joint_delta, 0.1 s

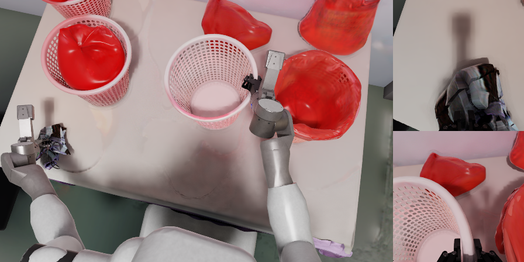R joints 25 2 -24 -75 36 43 -29, 611 -74 312, 73 14 -67, 4 -98 -17, 17. L joints -1 15 -42 -62 26 38 -30, 312 616 100, 38 27 -88, 34 -93 -14, 10. Camera 109 5 1355, 27 6 -96, 21 -98 0

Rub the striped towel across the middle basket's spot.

R500500500500500500500483 L484506498551498470516490
